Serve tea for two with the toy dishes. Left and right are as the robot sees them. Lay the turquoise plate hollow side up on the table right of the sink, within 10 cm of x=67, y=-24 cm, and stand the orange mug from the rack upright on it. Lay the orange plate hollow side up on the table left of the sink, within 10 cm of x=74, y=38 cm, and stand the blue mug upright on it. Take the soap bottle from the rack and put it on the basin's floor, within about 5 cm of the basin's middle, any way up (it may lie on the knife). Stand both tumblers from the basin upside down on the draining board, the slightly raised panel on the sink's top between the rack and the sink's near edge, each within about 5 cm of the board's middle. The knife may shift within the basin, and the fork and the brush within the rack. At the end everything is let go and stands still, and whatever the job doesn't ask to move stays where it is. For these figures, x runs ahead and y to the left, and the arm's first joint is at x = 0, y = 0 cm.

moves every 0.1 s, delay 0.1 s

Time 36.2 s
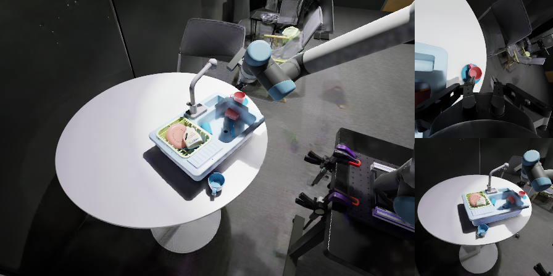C548 R545631449504577564563449558040

R500495500
R500496500
R500498500
hold
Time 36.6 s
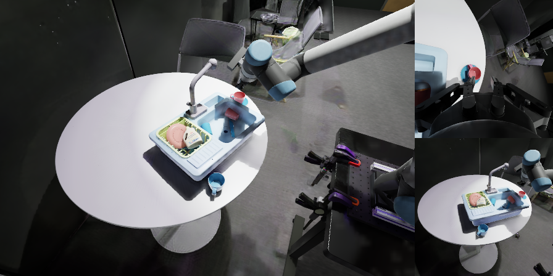C548 R545630449504576565563448558040

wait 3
R493503489501499499500
R477506461504496497500
R459508424509493494500
R448510391514490493500
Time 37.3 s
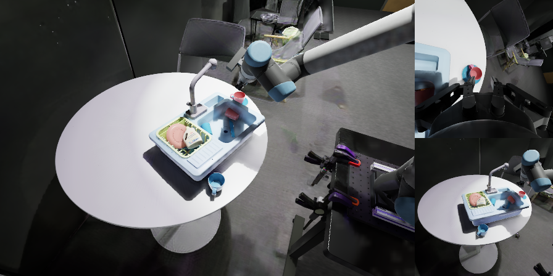C548 R543630446504575566562447558040

R456509405512491494500
R460508399514491495500
R470506415512492496500
R480505438509494497500
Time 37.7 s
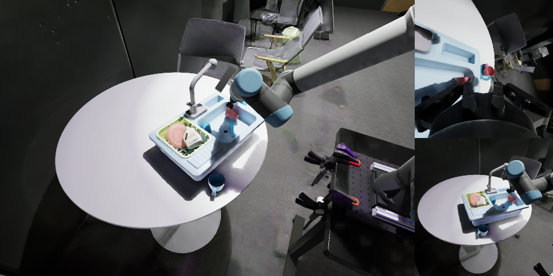C548 R532631423502568573555438556040

R488505460506496498500
R494504478503498499500
R497504489
R499504495
